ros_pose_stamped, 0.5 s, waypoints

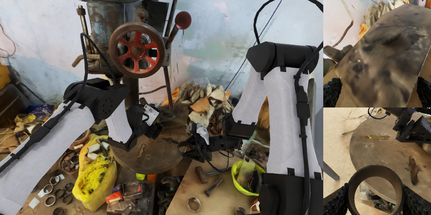R 330 -176 75, 25 82 -52, 95 -30 -1, 61. L 516 -58 53, 77 -52 -37, -62 -75 -22, 94. Camera -80 -4 623, 77 -12 -63, -11 -99 6
right_pose: {position: {x: 0.3299, y: -0.1759, z: 0.0747}, orientation: {x: -0.705, y: -0.513, z: -0.393, w: 0.294}}
right_gripper: {position: 0.0607}
left_pose: {position: {x: 0.5161, y: -0.0576, z: 0.0532}, orientation: {x: 0.756, y: -0.335, z: 0.554, w: 0.100}}
left_gripper: {position: 0.0940}

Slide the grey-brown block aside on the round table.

right_pose: {position: {x: 0.3303, y: -0.1759, z: 0.0765}, orientation: {x: -0.701, y: -0.511, z: -0.399, w: 0.296}}
right_gripper: {position: 0.0433}
left_pose: {position: {x: 0.5060, y: -0.0847, z: 0.0333}, orientation: {x: 0.751, y: -0.369, z: 0.534, w: 0.121}}
